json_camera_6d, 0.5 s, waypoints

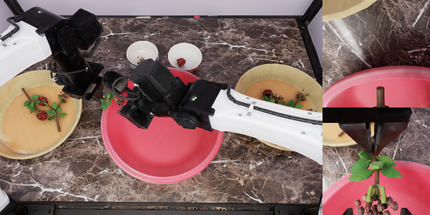R -90 -6 609, -65 1 76, 43 -81 39, 48. L -175 -27 647, 20 53 82, 38 -81 44, 6. Camera 706, -1 -44 -90
{"right": {"position": [-0.090, -0.006, 0.609], "rotation": [-0.618, -0.584, -0.526, 0.435, -0.811, 0.390], "gripper": 0.048}, "left": {"position": [-0.175, -0.027, 0.647], "rotation": [-0.903, -0.229, 0.364, 0.383, -0.813, 0.438], "gripper": 0.006}}

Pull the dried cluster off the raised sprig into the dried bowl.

{"right": {"position": [-0.098, -0.013, 0.602], "rotation": [-0.597, -0.586, -0.547, 0.435, -0.810, 0.393], "gripper": 0.047}, "left": {"position": [-0.175, -0.027, 0.647], "rotation": [-0.903, -0.229, 0.364, 0.383, -0.813, 0.438], "gripper": 0.000}}
